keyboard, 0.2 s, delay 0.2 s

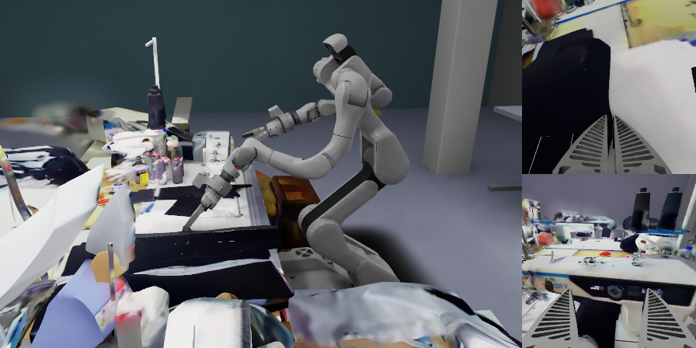R -70 610 2141, -92 36 -17, -18 0 98, 119. L -291 825 1658, -62 74 -25, -8 26 96, 8. Base. Camera 847, 0 34 94, 100 0 0

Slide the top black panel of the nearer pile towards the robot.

L> x8
